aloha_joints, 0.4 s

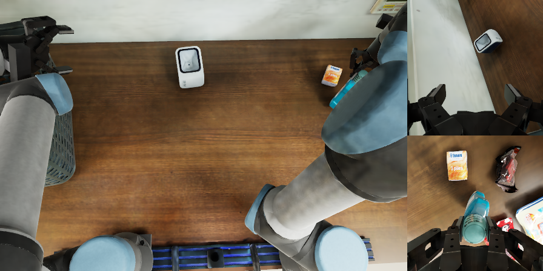R joints -217 -82 111 -119 -90 -8, 482 -445 178, 0 -1 -100, -48 -88 1, 30. L joints -164 -96 125 -150 -136 127, 465 341 337, 55 -58 -60, -56 27 -78, 85. Camera 19 57 894, 37 -4 -93, -4 -100 2
[-2.855, -1.680, 2.180, -2.621, -2.368, 2.211, 1.00, -3.786, -1.432, 1.939, -2.082, -1.579, -0.144, 0.36]

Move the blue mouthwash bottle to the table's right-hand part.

[-2.855, -1.680, 2.180, -2.621, -2.368, 2.211, 1.00, -3.787, -1.412, 1.963, -2.123, -1.580, -0.145, 0.00]
